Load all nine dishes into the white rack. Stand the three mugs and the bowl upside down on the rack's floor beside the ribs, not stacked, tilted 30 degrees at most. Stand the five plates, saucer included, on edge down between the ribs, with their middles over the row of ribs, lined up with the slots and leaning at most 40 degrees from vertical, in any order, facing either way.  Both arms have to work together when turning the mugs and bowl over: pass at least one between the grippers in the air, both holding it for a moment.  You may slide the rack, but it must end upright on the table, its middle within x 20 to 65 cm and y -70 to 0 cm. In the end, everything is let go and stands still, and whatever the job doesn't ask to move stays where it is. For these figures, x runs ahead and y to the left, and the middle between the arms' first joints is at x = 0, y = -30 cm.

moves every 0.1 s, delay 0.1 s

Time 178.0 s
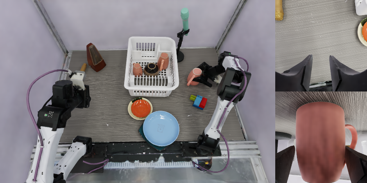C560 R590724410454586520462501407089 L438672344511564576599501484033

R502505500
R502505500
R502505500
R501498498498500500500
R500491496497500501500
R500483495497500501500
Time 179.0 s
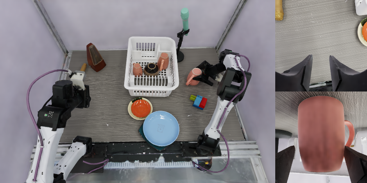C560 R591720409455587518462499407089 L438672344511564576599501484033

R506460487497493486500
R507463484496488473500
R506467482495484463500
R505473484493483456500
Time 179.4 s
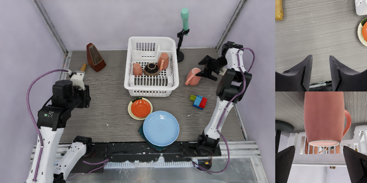C560 R592708410471595515468506405089 L438672344511564576599501484033

R507478485492485452500
R510484486491489450500
R515488487491492448500
R518490489492496447500
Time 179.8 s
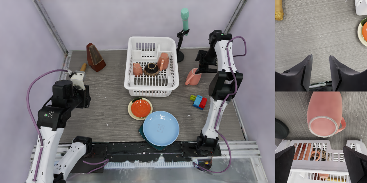C560 R588702409511599511488512401089 L438672344511564576599501484033

R520490493494498446500
R521493496495498446500
R521496499496498445500
R520504503495496446500
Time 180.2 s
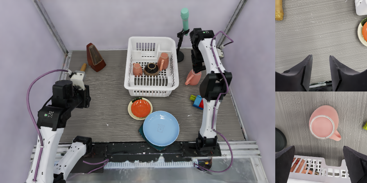C560 R587698408553584512501514401089 L438672344511564576599501484033

R517509505495494447500
R515519506493493455500
R513527505492492462500
R519527502492495473500
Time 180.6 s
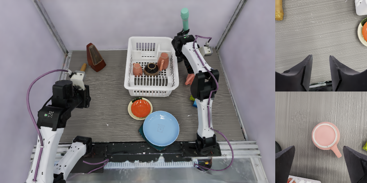C560 R586701410578561515512510401089 L438672344511564576599501484033

R524524498493498481500
R523514498495500487500
R520507499496501490500
R517503500497500491500
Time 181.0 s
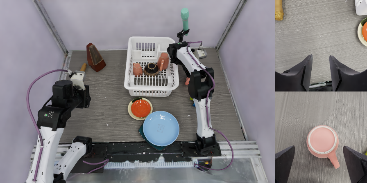C560 R588707409585551515516504401089 L438672344511564576599501484033

R514503499496500492500
R513503499496500492500
R513504498496500493500
R512504498495500493500
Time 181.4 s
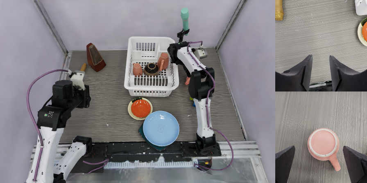C560 R590706410586548516516504401089 L438672344511564576599502484033

R509505497495500495500
R505505497496500497500
R501502497497499499500
R500499498
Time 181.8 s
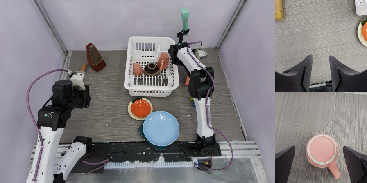C560 R592708410588545514515501401089 L438672344511564576599502484033

R499499498
R499497499
R499497500
R499497500
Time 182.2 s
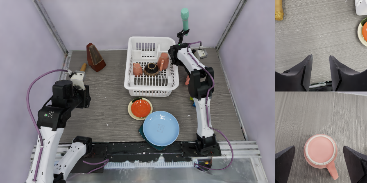C560 R592709409588545513516499401089 L438672344511564576599502484033

R499497500
R499497500
R499496501
R498495502
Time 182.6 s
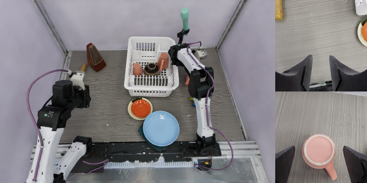C560 R592709409589545513516497401089 L438672344511564576599502484033

R498495502503500501500
R498495502503501501500
R498495502
R498497501
R499497501
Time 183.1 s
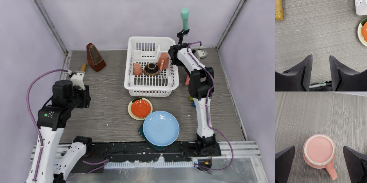C560 R592709409588545513516498401089 L438672344511564576599502484033

R499497501
R499498501
R499498500
hold
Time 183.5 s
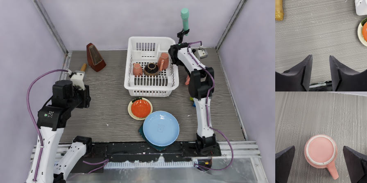C560 R592708409588545514516500401089 L438672344511564576599502484033

R500502499
R500502499
R500502499
R499502500
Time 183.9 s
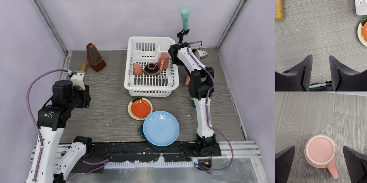C560 R592707409588545514515500401089 L438672344511564576599502484033

R500510503500499502500
R501518506502498505500
R503526506501498506500
R506530503500499506500
R509526501499500505500
R510524496497500503500
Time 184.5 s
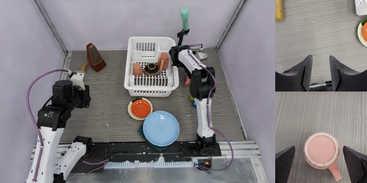C560 R593714409586548514515502401089 L438672344511564576599502484033

R507516497497499502500
R504510498
R501505501
R501504500
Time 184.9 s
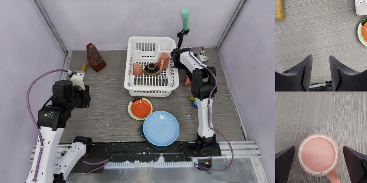C560 R595717409586549513515500401089 L438672344511564576599502484033

R502504499
R502504499
R502504498
R502502499499500501491
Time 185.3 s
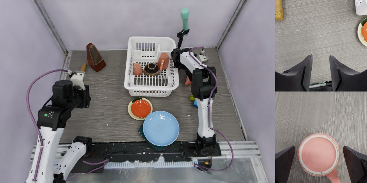C560 R595718409586550514516500401089 L438672344511564576599502484033

R501501499500500501491
R500500500500500500493
hold
hold
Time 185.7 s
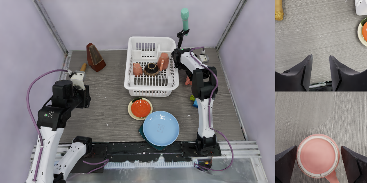C560 R595718409585550514516500401081 L438672344511564576599502484033

hold
R500500500500500500491
R500500500500500500491
R500500500500500500493
hold
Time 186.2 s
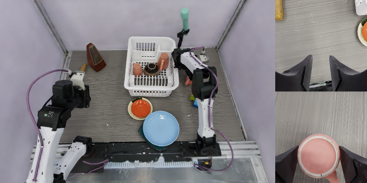C560 R595718409585550514516500401073 L438672344511564576599502484033

hold
hold
R500500500500500500460
R500500500500500500460
R500500500500500500460
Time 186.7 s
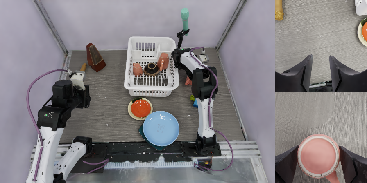C560 R595718409585551514516500401073 L438672344511564576599502484033

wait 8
R502488496498500499490
R505476493495500499490
R505464494495498501490
R505452498496497502490
R499438508501492508490
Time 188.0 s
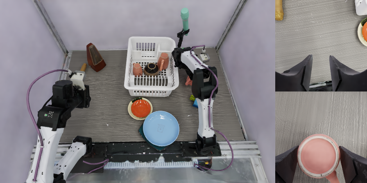C560 R595715407584553512517495402073 L438672344511564576599502484033

R492426515505487514490
R481415521510478519490
R472408525513471522490
R460411528514463521490
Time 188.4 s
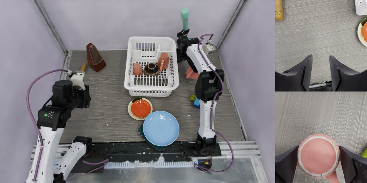C560 R591695411571565525531503405073 L438672344511564576599502484033

R451416534516457519490
R442431536515451514490
R435441536514447510490
R428449537515444506490
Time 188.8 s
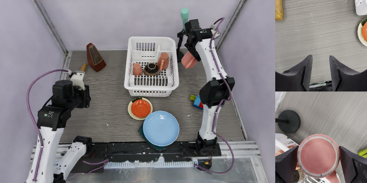C560 R581678416548572550559517421073 L438672344511564576599502484033

R420449538518442504490
R414451538522440502490
R411450537525439501490
R410451538529440500490
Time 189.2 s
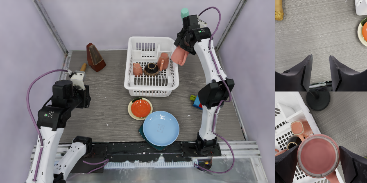C560 R562673421513572568589522460073 L438672344511564576599502484033

R409453537531440499490
R407458538535441499490
R405464538537441499490
R404473537540443499490
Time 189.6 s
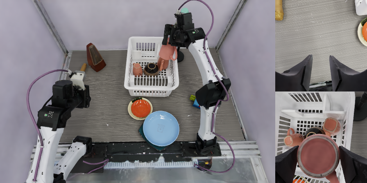C560 R537666427470559575595522521073 L438672344511564576599502484033

R403478535543443500490
R407487533543448502490
R412496529542452503490
R430511523534464504490
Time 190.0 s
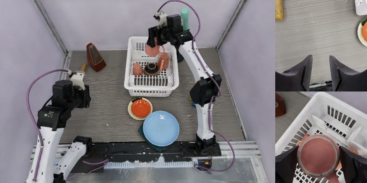C560 R514670434438543565575509566073 L438672344511564576599502484033

R446520518527474505490
R464518512519483505490
R476510510515488506490
R481492510515491507490
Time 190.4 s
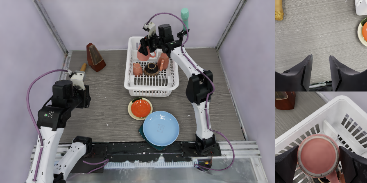C560 R505684435428541557563504577073 L438672344511564576599502484033

R483481510515493507490
R484475510514493507490
R484473510514494507490
R484474509513494507490
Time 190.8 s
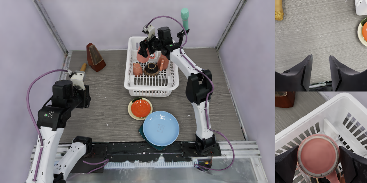C560 R505687435427540556562502579073 L438672344511564576599502484033

R485475509513494507490
R486476509513494507490
R488478508511496506490
R490482508509497505490
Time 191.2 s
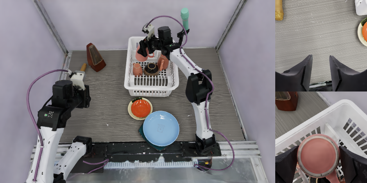C560 R503684436423534555558501581073 L438672344511564576599502484033

R494486507507499503490
R496488506505500502490
R498489504504501501490
R500490503503501501490
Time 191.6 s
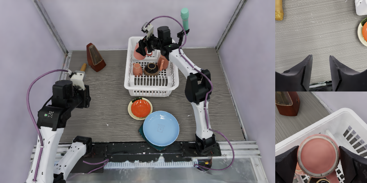C560 R501682437422530555557498582073 L438672344511564576599502484033

R501494502
R502497500
R502499500
R502499500
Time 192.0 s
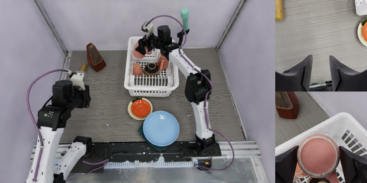C560 R500681438422528555557497582073 L438672344511564576599502484033

R502499500
R502499500
R502499500
R502499500
R502499499
R502499499
R502499499
hold
R501502500500500498490
R501506500500500497490
R501514501499500496490
